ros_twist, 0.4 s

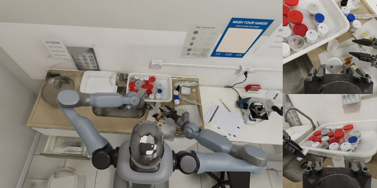R 418 -129 105, 70 57 -43, 49 -82 -30, 57. L 401 -31 124, 23 -42 -88, -54 -81 25, 43. Camera -110 22 1268, 48 2 -88, 6 -100 1

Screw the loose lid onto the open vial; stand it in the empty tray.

right_twist: {linear: {x: 0.022, y: -0.002, z: -0.117}, angular: {x: -0.46, y: -0.32, z: -0.14}}
right_gripper: {position: 0.058}
left_twist: {linear: {x: 0.001, y: -0.003, z: 0.001}, angular: {x: 0.01, y: 0.00, z: -0.01}}
left_gripper: {position: 0.024}
